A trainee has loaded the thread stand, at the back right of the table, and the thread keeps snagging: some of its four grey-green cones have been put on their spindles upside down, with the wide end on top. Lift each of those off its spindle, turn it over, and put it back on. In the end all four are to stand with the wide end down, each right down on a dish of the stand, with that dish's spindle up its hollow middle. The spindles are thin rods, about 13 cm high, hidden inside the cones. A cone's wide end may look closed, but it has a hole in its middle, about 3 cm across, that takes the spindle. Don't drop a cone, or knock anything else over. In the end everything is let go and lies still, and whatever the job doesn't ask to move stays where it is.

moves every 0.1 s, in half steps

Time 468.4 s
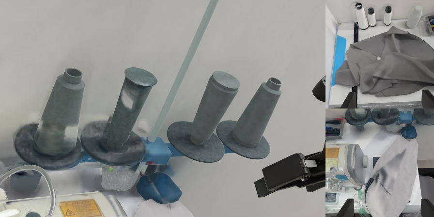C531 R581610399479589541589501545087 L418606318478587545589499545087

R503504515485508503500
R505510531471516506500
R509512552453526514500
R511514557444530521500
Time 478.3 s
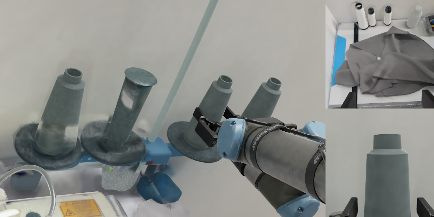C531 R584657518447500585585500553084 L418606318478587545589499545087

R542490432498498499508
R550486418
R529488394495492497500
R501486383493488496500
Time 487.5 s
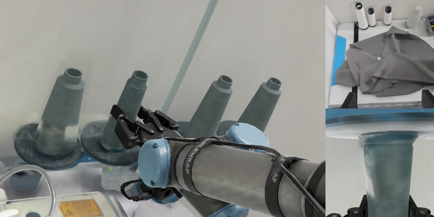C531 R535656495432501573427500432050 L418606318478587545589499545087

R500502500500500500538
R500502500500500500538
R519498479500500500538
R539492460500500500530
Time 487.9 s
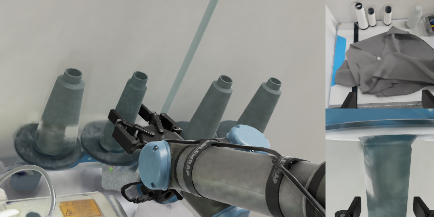C531 R536657493432501573427500432078 L418606318478587545589499545087

R565486431500500500516
R576482421
R572484424
R560484436
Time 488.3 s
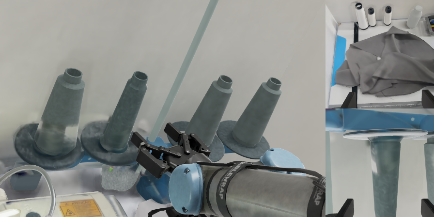C531 R549655479432501573427500432088 L418606318478587545589499545087

R534488465
R515492486
R501496503
hold
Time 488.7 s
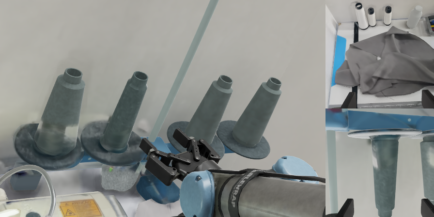C531 R552654476432501573427500432088 L418606318478587545589499545087

hold
hold
hold
hold
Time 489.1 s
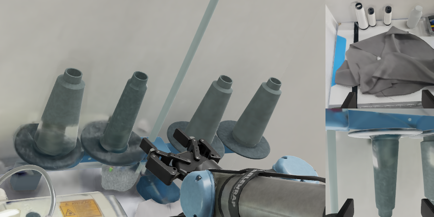C531 R552654476432501573427500432088 L418606318478587545589499545087

hold
hold
hold
hold
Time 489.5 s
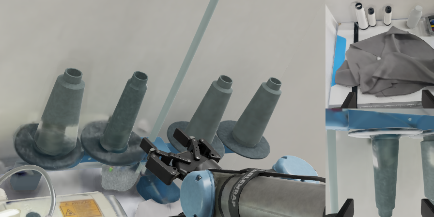C531 R552653476432501573427500432088 L418606318478587545589499545087

hold
hold
hold
hold
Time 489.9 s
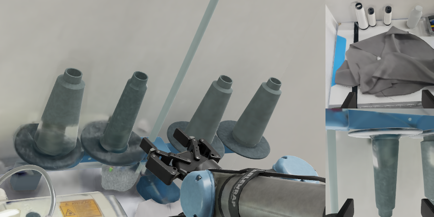C531 R552654476432501573427500432088 L418606318478587545589499545087

done
